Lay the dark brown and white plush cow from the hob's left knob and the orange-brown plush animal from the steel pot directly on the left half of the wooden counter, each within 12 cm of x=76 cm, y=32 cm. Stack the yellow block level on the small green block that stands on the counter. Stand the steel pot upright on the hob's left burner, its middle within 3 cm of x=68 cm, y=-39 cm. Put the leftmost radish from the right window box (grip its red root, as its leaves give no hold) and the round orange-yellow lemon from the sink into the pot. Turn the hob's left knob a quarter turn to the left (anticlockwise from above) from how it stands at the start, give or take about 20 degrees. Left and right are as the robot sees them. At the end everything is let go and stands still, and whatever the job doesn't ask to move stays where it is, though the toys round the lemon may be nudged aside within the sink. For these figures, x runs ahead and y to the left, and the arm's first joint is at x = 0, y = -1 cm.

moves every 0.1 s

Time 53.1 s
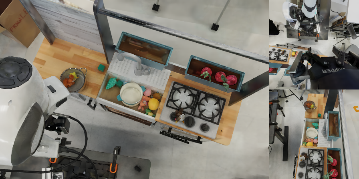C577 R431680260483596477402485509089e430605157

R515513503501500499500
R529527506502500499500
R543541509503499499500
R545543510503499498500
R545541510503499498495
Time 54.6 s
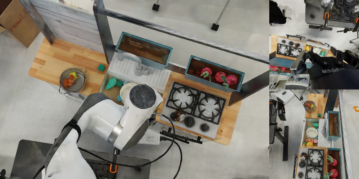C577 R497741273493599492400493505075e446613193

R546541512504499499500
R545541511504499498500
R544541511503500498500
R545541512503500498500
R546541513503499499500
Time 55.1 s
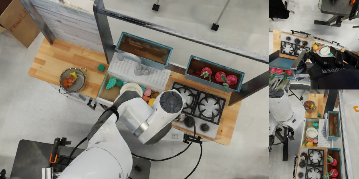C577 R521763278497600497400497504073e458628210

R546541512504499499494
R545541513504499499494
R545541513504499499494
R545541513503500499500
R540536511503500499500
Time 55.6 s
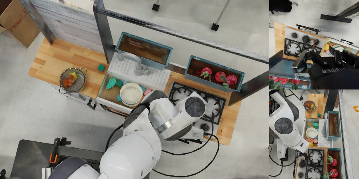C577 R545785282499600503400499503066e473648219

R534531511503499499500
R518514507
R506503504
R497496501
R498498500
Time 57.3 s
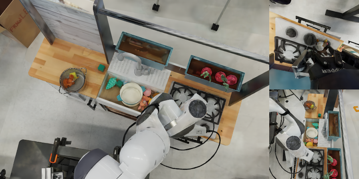C577 R552809286500600505400500498058e482671223

R501497501500500500460
R499498500500500500460
R499500499500500500460
R499500499500500500462
R500500500500500500462
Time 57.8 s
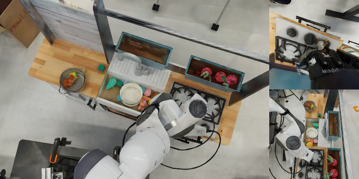C577 R552808286500600505400500498039e482670223

R500500500500500500462
R500488500
R499475500
R496463500
R493461499
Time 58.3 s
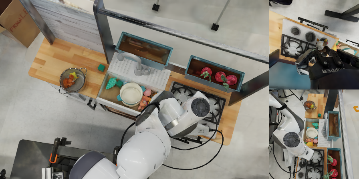C577 R551797287499600506400500498039e480663222

R493468499
R494473499
R497487499
R499497499
R501503499
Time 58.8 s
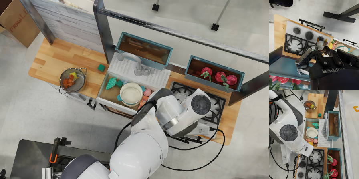C577 R549788287499600505400499498039e477654220

R501502500
hold
hold
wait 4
R485498505
R469496510
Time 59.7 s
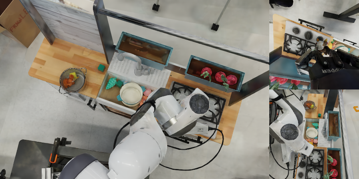C577 R548788287499600505400499498039e477654221

R449493516
R443492517
R442493517
R443495518
R443497518
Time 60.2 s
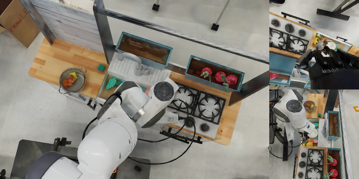C577 R519785297499600505400499498039e463645224

R442498518501499499490
R443498518501498499490
R443499518
R444500519501498500490
R444501519
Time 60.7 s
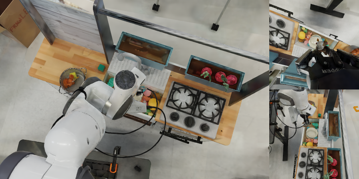C577 R488785308499600506400500494039e450642227

R444501518
R443500519500499500490
R443501520501498500490
R445502521
R445503521501499499490
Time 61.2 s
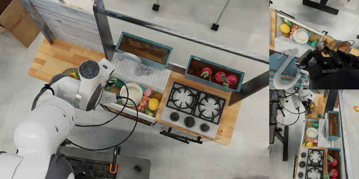C577 R454786320499600507400499492039e435643231

R443502521501498499490
R443501520
R446501520500499500490
R446502522
R445502522500499500490
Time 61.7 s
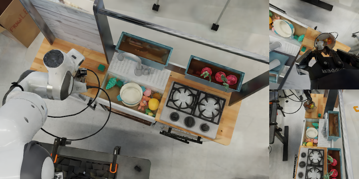C577 R423786331498600508401499489039e422649234

R444503521501498499490
R445502521
R445502521500499500490
R445501522500498500490
R447506523
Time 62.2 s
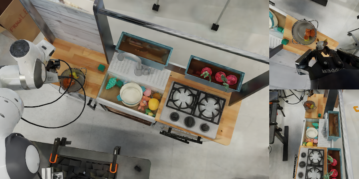C577 R392787341498600509401499486039e410660237

R447512522501499500490
R462529519
R476541517
R492543513
R496536510
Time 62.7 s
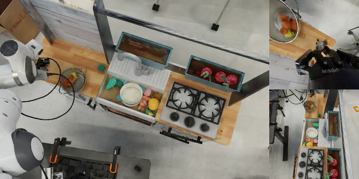C577 R377805349498599510401500485039e404684240

R500523505
R501517503
R500508501500500500526
R500501501500500500526
R500497501500500500526
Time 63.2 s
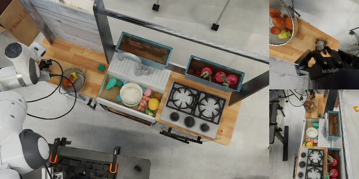C577 R377811349498599510401500485050e405693240

R500498500500500500519
R501500500500500500510
hold
hold
hold
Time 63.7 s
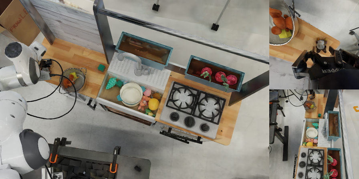C577 R377811349498599510401500485065e405692240

hold
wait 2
R500482498
R501464496
R511453488499502500500
R521458481499505500500
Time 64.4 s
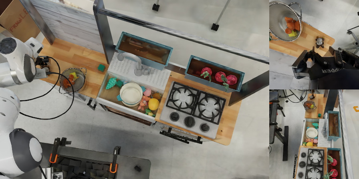C577 R380796347498600510401500487065e405676239

R539478474500516500494
R549491470501525500494
R555499468501526499492
R554499468500525499500
R545497474500520500494
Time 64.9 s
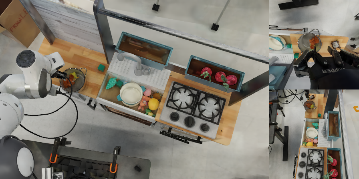C577 R405792332503600509405500530055e409655235

R537498480500516500500
R517500490501508500500
R504500498
R497499502
hold
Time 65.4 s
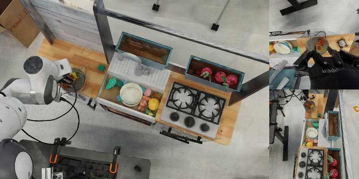C577 R412792328504599510408500539053e410651233

R502499501
hold
hold
hold
hold
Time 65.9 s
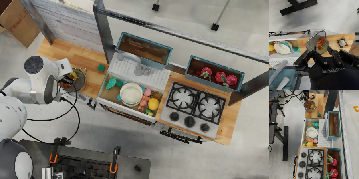C577 R412791328504599510408500540053e410651233

hold
R502517503
R503533505
R503541507
R501535507
R499522505
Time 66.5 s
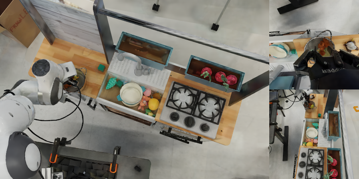C577 R413806329505599509408501540053e410663238

R499518504
R499510502500500501460
R499503501500500501460
R500499501500500500460
R500501499500500500460
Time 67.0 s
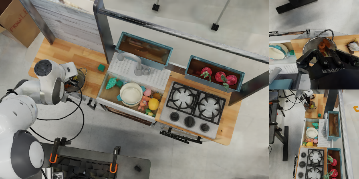C577 R413810330504599509408500539027e410666239

R500501500500500500470
R500501500500500500477
R501501499500500500480
R501502499500500500480
R502488500500500500480
R503474500
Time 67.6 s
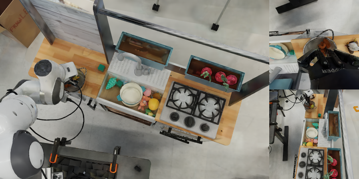C577 R414808330504599510408500539021e411664238

R502459500
R500453499
R499460498
R500466498
R501482499
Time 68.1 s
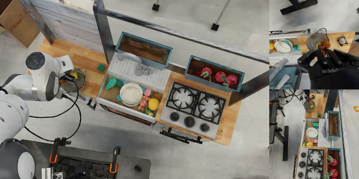C577 R414788330504599509408500539021e411651233

R500493500
hold
R499499502
R500497502
R500497501
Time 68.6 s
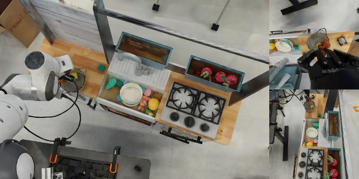C577 R414788330504599509408500539021e411650233

hold
hold
hold
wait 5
R493500514500492500490
R486500527500484500490
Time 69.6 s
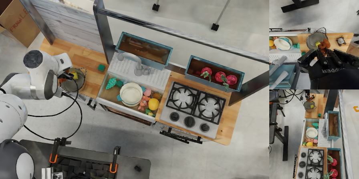C577 R413787331504599510406501535021e411650233

R477502543500477501490
R476504548501473501490
R478506544501473501490
R482509536500475500490
R488524525500486501490
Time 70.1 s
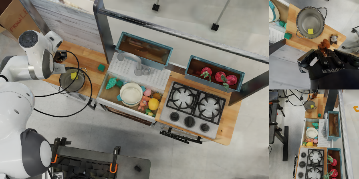C577 R401790353499599511401501486021e415670241

R492538517500497501490
R497544508
R497538505
R499524504
R500519503
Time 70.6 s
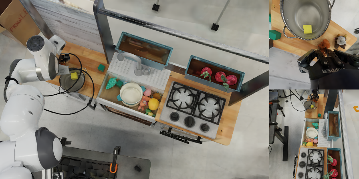C577 R400807356499599511401500485021e415690243

R500509502500500501526
R500502501500500501526
R500499500500500500526
R500500499500500500517
R499501500500500500509
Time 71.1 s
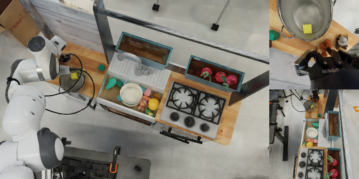C577 R400809356499599511401500485047e415692243

hold
hold
hold
hold
hold
hold
